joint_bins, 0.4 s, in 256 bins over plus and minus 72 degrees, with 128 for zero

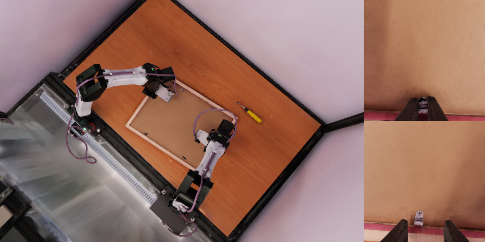R joints 12 102 65 -51 1 -92, 310 -245 35, 3 -1 -100, 97 24 3, 28. L joints -27 114 79 -55 0 51, 322 143 25, -1 1 -100, -98 -21 0, 7. Camera 110 -227 1357, 14 13 -98, 67 -74 0

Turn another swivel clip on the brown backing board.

128 130 128 128 128 128 83 128 128 128 128 128 128 0
